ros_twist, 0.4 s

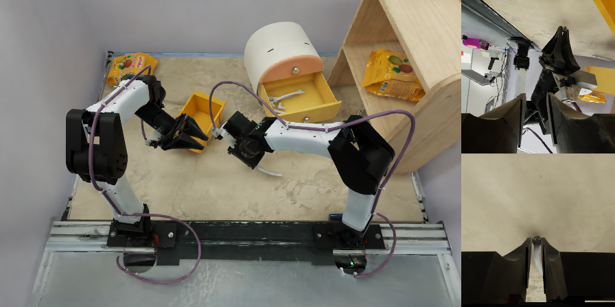R 238 -20 31, 26 20 -94, 82 -56 11, 14. L 233 130 166, -31 -69 -65, 95 -26 -18, 33. Camera -168 31 879, 46 1 -89, 1 -100 -1

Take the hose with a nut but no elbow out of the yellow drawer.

right_twist: {linear: {x: 0.000, y: -0.001, z: -0.008}, angular: {x: -0.02, y: 0.00, z: 0.00}}
right_gripper: {position: 0.000}
left_twist: {linear: {x: 0.000, y: 0.000, z: 0.000}, angular: {x: 0.00, y: 0.00, z: 0.00}}
left_gripper: {position: 0.033}
